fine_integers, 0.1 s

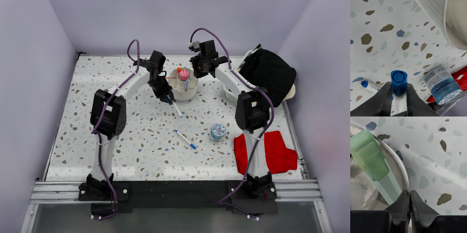R 549 -92 95, 60 31 -74, 46 -89 0, 3. L 391 28 96, 8 -45 -89, 37 -82 44, 12. Camera -149 42 945, 47 -3 -88, -1 -100 3
54897,-9164,9530,-27002,-6630,-10487,320,39073,2809,9556,26148,5318,-142,1242

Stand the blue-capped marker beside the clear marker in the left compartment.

54907,-9159,9531,-27007,-6602,-10506,0,41478,1567,16114,24563,-183,2855,0
